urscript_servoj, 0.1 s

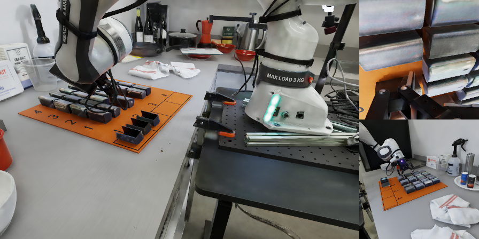R joints 71 60 -51 -126 50 161 86, 558 32 44, 22 -39 -89, 96 -9 27, 87. Camera 94 594 350, 25 -83 -50, -95 -32 5
servoj([1.2341, 1.0399, -0.8909, -2.1972, 0.8762, 2.8160, 1.4972])
rq_move(3)

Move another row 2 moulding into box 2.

servoj([1.2033, 1.0546, -0.8673, -2.1733, 0.8748, 2.8244, 1.4767])
rq_move(0)
